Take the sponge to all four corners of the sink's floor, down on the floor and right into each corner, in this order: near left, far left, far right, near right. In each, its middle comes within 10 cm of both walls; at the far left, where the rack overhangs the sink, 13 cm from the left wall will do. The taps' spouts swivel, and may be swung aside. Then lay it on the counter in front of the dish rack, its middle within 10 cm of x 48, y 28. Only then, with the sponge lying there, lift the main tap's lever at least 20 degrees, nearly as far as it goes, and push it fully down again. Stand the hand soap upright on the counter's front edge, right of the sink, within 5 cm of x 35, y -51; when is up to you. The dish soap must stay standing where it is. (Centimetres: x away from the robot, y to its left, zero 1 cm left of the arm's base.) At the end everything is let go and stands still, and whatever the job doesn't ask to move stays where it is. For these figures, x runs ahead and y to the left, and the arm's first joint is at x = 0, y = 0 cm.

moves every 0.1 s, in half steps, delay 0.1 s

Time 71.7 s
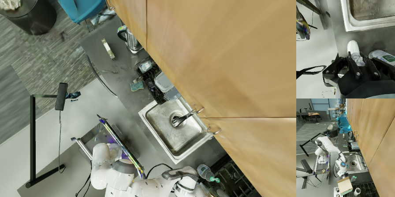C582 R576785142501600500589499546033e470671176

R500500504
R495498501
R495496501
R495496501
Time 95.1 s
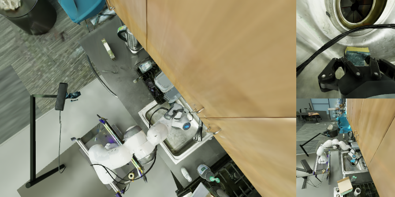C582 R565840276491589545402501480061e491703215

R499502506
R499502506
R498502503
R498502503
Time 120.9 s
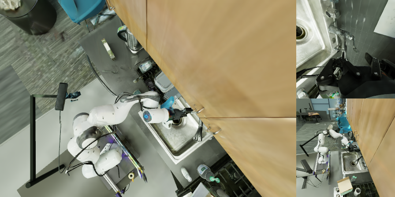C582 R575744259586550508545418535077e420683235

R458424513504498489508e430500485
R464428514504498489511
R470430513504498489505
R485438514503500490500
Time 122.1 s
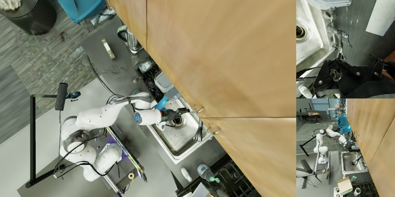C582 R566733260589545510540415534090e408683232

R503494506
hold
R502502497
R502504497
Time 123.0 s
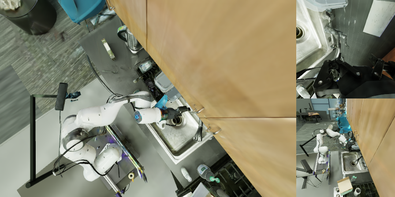C582 R567732261589545510539415534090e407684234

R499504497
R500504500
hold
hold
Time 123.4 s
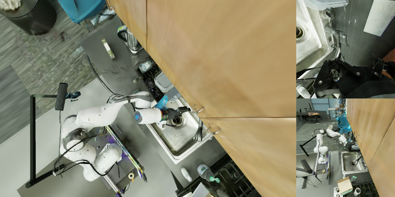C582 R567732261589545510540415534090e407684233

hold
hold
hold
hold
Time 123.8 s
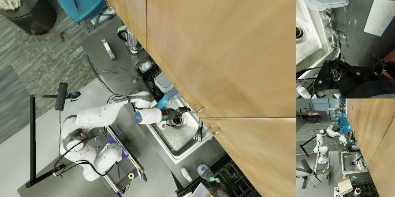C582 R567733261588545510540415534090e407684233

hold
hold
hold
hold
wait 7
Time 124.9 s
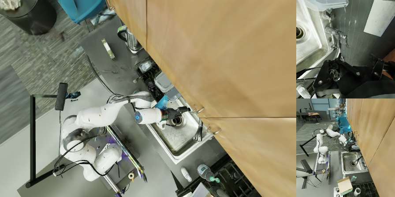C582 R567733261589545510540415534090e407684233

done
